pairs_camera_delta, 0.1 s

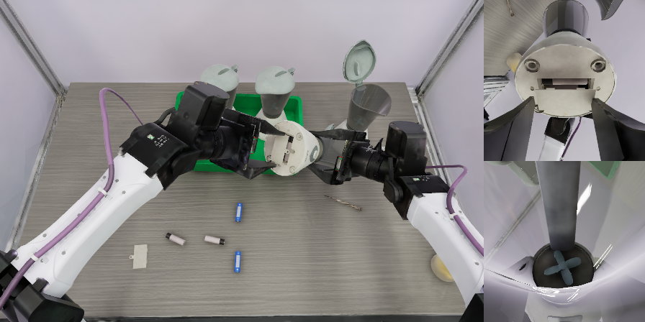R 149 -26 730, -71 -29 64, -20 96 21, 62. L 57 -26 653, 65 -5 75, 21 -95 -25, 56. Camera 850, 1 -50 -86

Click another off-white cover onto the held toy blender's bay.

R: rotation rx=+0.1 ry=+0.0 rz=+0.0 grip=-40 | L: position x=+2 y=+0 z=+1 rotation rx=-0.5 ry=-0.6 rz=-0.2 grip=-41
